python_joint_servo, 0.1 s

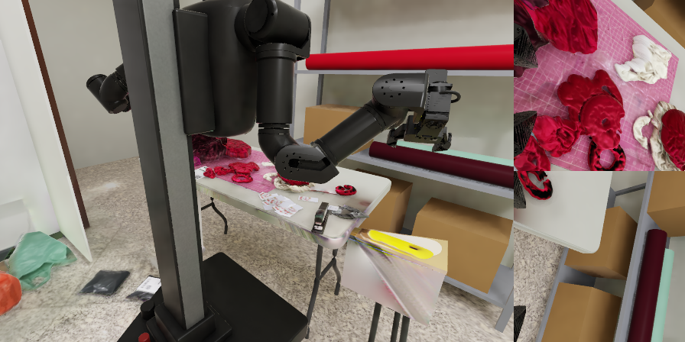R joints 3 -7 -48 -129 32 47 93, 374 -456 247, 76 28 -59, 35 -94 0, 92. L joints 48 19 54 -132 -4 11 -81, 216 407 195, 45 -44 -77, -82 -55 -16, 44. Camera -487 -668 468, 65 67 -36, 72 -70 0
right.servo_j([0.055, -0.126, -0.830, -2.251, 0.566, 0.827, 1.615])
right.gripper.move(0.092)
left.servo_j([0.845, 0.324, 0.943, -2.309, -0.061, 0.195, -1.411])
left.gripper.move(0.044)

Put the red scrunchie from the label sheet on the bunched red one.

left.servo_j([0.900, 0.435, 0.850, -2.261, -0.163, -0.004, -1.443])
left.gripper.move(0.043)
